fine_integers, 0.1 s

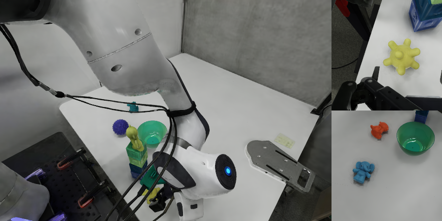R 345 -229 93, -14 47 -87, 97 22 -4, 88. Camera 191 -414 706, 52 52 -68, 71 -70 1
34479,-22946,9326,-16847,-20946,-3957,8760

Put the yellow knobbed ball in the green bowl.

33571,-22956,7557,-17771,-20920,-4262,8756
